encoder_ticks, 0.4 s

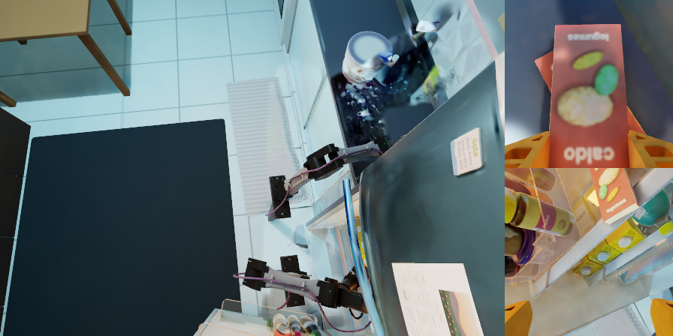R joints -21 42 42 -45 -28 32, 236 -198 99, 75 21 -63, -36 -67 -65, 77. L joints 10 111 96 -41 21 27, 496 219 68, 57 -26 -78, -40 -92 1, 41. Camera -166 -89 1248, 4 31 -95, 99 -11 0
1814,2526,2527,1531,1735,2409,77,2165,3314,3138,1579,2282,2357,41

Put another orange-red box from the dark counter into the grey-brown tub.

1950,2558,2574,1361,1641,2707,78,2166,3313,3160,1562,2282,2357,32
